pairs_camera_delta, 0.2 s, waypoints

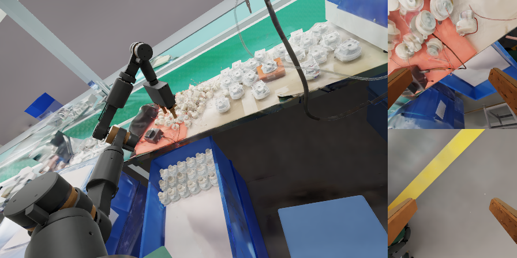R 762 645 202, 67 41 62, 59 22 -78, 72. L -106 -69 808, 33 74 59, 62 31 -72, 72. Base. Head 53 58. Camera 511, -51 -61 -61

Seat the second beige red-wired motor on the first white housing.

R: position x=+0 y=+0 z=+0 rotation rx=-0.1 ry=-0.1 rz=+0.0 | L: position x=+22 y=+3 z=+7 rotation rx=+1.6 ry=+0.7 rz=-4.3 | base forward=+0 left=+0 turn_left=+0.0
